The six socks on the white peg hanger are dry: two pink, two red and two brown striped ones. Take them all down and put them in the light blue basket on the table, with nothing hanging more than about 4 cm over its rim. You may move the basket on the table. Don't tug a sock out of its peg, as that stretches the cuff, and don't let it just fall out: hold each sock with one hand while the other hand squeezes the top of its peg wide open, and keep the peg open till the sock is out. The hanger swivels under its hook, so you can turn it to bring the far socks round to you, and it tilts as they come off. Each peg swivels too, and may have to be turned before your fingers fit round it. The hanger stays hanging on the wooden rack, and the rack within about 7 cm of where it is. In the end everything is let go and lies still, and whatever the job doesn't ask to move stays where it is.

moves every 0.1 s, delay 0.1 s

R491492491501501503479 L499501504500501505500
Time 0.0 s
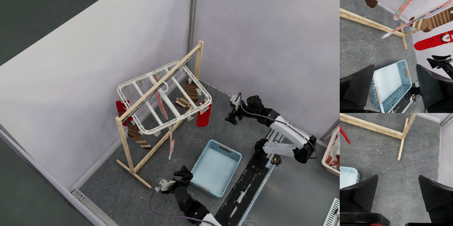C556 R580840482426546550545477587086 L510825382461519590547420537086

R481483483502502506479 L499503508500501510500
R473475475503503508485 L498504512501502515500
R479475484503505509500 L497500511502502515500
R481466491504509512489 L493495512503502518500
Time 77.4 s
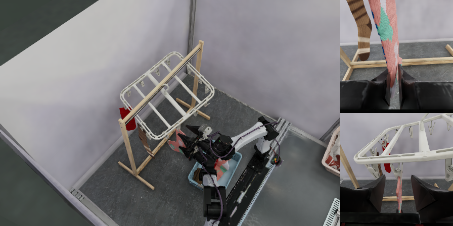C556 R513791426426479564566496575054 L517840428424484562564498577011

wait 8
R496498503504505496500
R492498505508511492500
R488499508508511492500
R488507510507510491500
R492511510505507492500
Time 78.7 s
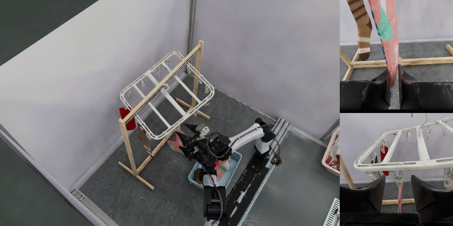C556 R510788427429477567570492571054 L517841428424484562564498577011

R495507510503504494500
R496505507502503496500
R494506506502502496500
R492507506502501496500
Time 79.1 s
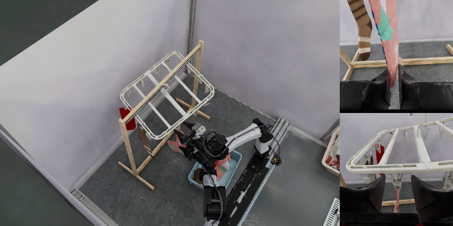C556 R508788430431477569572489568054 L517841428424485563564498577011

R490508506502501495500
R491508506502501496500
R492506504501500497500
R494506501
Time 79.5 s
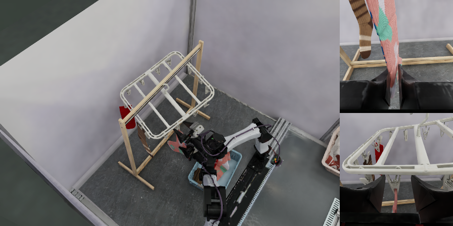C556 R507789432432478570573487567054 L517841428424485563564498577011

R495505498
R495504498
R495504498
R495504498
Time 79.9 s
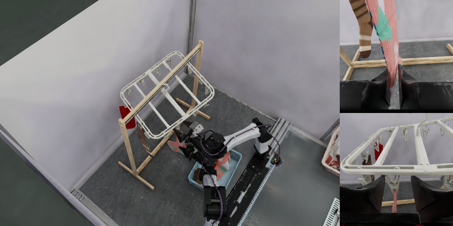C556 R507789432432478570573487567054 L517841428424485563564498577011

R496504498
R497504498
R498503498
R500502499
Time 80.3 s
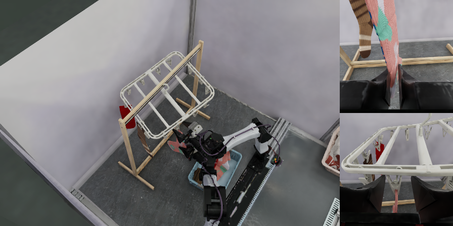C556 R506790432431478569573486567054 L517841428424485563564498577011

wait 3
R498502499501501499500
R496503499502501498500
R495503499503501498500
R497502500502501498500
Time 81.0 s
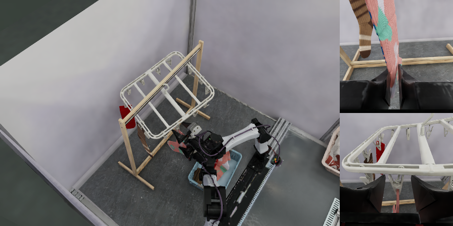C556 R505791431431479569572484567054 L517841428424485563564498577011

hold
R501496501
R502496501
R502497501
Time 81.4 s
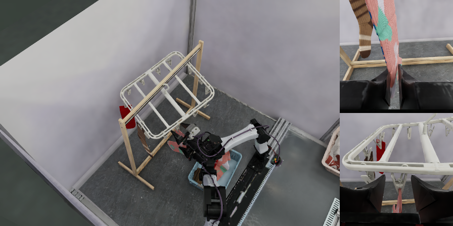C556 R504792431431479569572483567054 L517841428424485563564498577011

R501498501
R501498501
R501498501
hold
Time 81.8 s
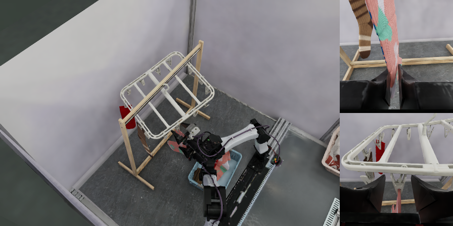C556 R504792431431479569572482567054 L517841428424485563564498577011

hold
hold
R501499501500500501460
R501499501500500501460
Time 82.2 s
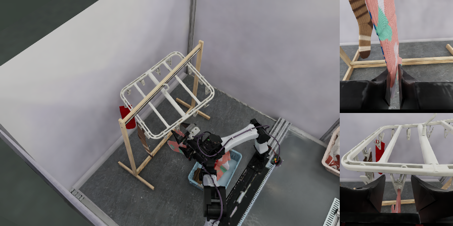C556 R504792431431479569572482566048 L517841428424485563564498577011

R500500500500500501460
R500501501500500500478
R500501501500500500479
R500502500500500499479
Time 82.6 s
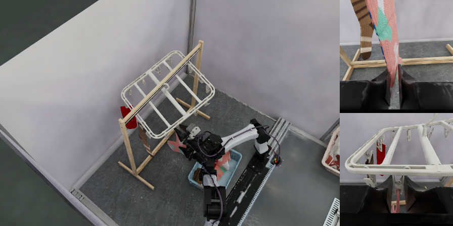C556 R504791431431478569573483567022 L517841428424485563564498577011

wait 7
R501495496
R501489491
R504483489500499499490 L501500499
R507479490499498501490 L503500498499501500490
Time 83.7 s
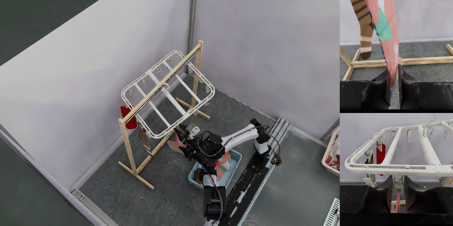C556 R504790431431478569572482567022 L517841428424485563564498577011

R518484496500492500490 L512497492496505500490
R528487504500487499490 L520495486493509499490
R536488512500481500490 L530485481490515499490
R539487518498478502490 L537473480489518498490
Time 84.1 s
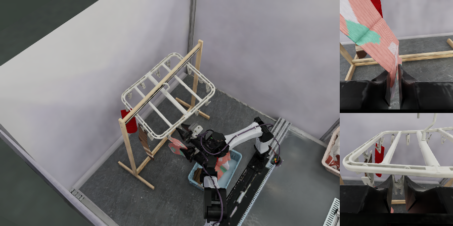C556 R508788430426479564567479571022 L520842425426488566566502575011

R529491516497480503490 L532477483490517498490
R521498517498479502490 L534484484486518498490
R515505515498477500490 L533490485482519499490
R510510509499479499490 L529494488483517500490
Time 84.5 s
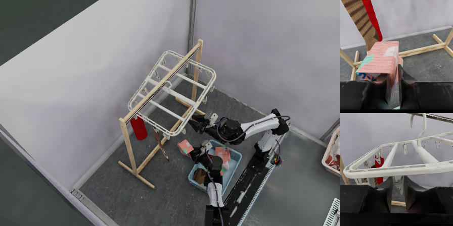C556 R519783437416477550554482582021 L528831420436493577577505564011

R512506511499477499490 L531485487484519500490
R515503513498474500490 L533480486485521500490
R515503518498471500490 L536483485483524501490
R517502520498469500490 L536485483483525502490
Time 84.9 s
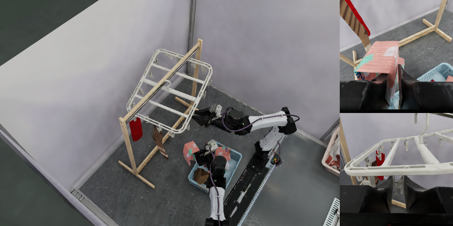C556 R523784444408479532536481591021 L536828416451506587587514548011

R514502517498467500514 L534493483482526503490
R510505514498466500500 L532500484481527505490
R506508512498464499500 L530508485482527506490
R504508508498462499492 L529513486483527507490
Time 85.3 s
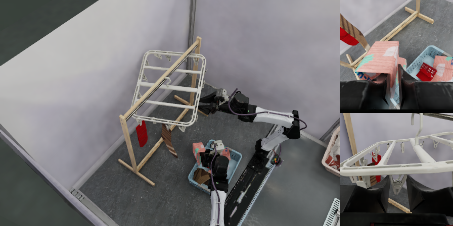C556 R528783457403478511515483597034 L545826413471520594595521524011

R501505507499463500490 L525523488486526507490
R499500506500464501493 L522529491488525507490
R500493501500471503500 L517526493492520505490
R500488511501473504500 L514527493492520506490
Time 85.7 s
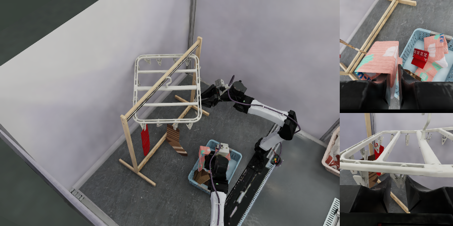C556 R529787462404482481483486598028 L552834411492534594596527498011

R498490520500474504500 L513523494492521507490
R494491527500475503506 L514517495491523509490
R489494533499480503500 L516516495490524511490
R484501533496488500500 L519525494489524515490
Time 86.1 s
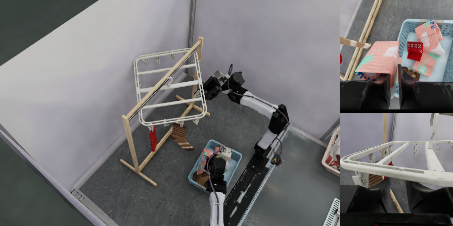C556 R531783466414479454458481588031 L556840410508541591592532478011

R480506533493495498500 L520531494489522519490
R478507532490500498500 L522535494492521521490
R481502528491502499500 L524539494494520523490
R488492519496502502500 L519542494495517522490
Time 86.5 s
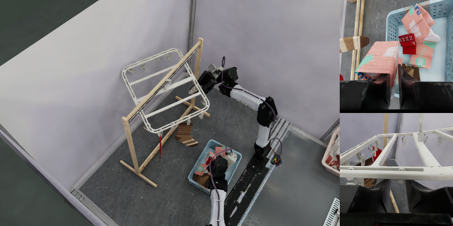C556 R526787475417481447449485585030 L562849409518552583580541456011

R493484513499503505500 L512535499498513519490
R495484509500502505500 L505526503501509516490
R495488506500502504500 L499518503501505512490
R494492506499502503508 L497517502500503510490
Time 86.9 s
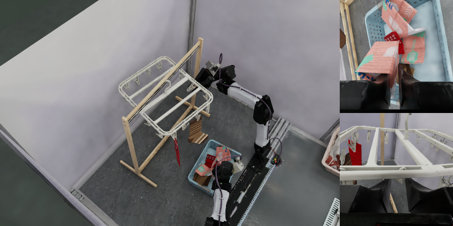C556 R524786479417480447449486585029 L569860407523559577564550442011

R495494505499502503500 L497516501499502509490
R495494504499502503500 L499515501500503509490
R495494504499502503500 L501512502501503507490
R495494504499502503500 L502509502502503506490
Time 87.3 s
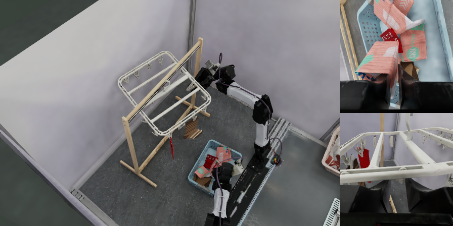C556 R524786479417480447449486585029 L569865407521562575559554439011

R496495504499502503500 L501510502501503506490
R497495504498502502500 L501513500499503506490
R498495504498502502500 L501515499498502506490
R498496503 L500514498498501504490
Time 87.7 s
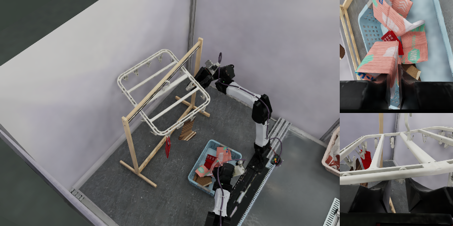C556 R523785480417479448450486585029 L570866408521561576555557439011

R499497501 L500512497498501503490
L498510496498500503490
L498510496497501502490
L499510496497501502490
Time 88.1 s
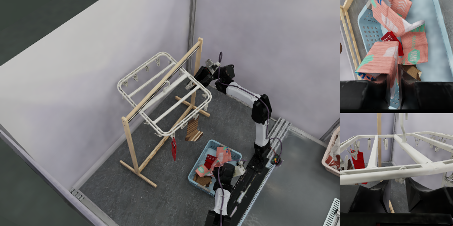C556 R523784481417477449451486586029 L570867408520561577554559439011

L499510496497501502490
L499510496497500502490
L498510495497500502490
L500518494496502504508
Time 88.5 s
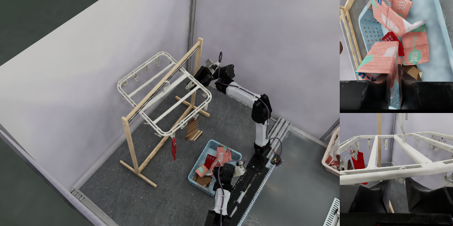C556 R523784481417477449451486586029 L570867409519561577553560440011

R500502499 L502525494495503506500
L502524492494503506515
L499520491494502505514
L495504488496500503524
